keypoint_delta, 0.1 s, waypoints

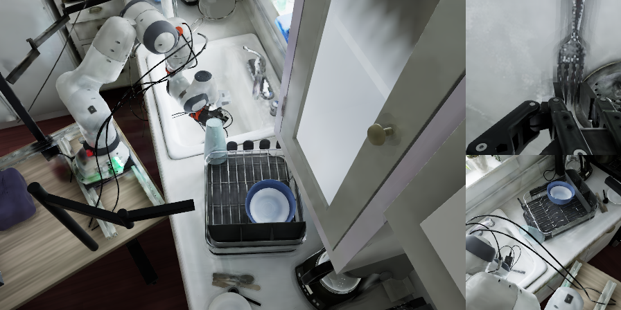R -70 1371 1048, 15 99 4, -81 10 58, 24. Camera 1201, 0 84 54, 100 0 0

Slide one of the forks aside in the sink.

R492495496518498488483502509
